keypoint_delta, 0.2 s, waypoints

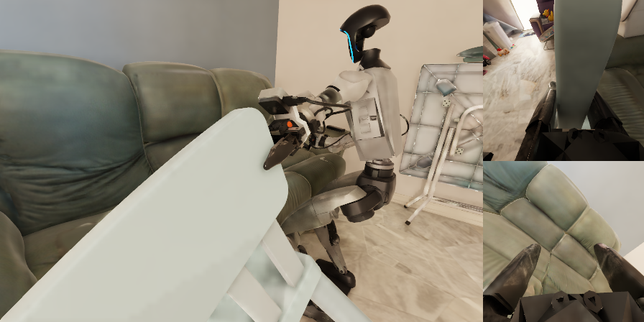R 275 213 1083, -82 -14 55, 49 -67 56, 77. L 28 118 358, -61 42 -67, -68 16 72, 33. Camera 902, 0 31 95, 100 -1 0

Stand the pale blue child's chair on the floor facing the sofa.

R500500500497503498502496503 L503529494518489479474501525
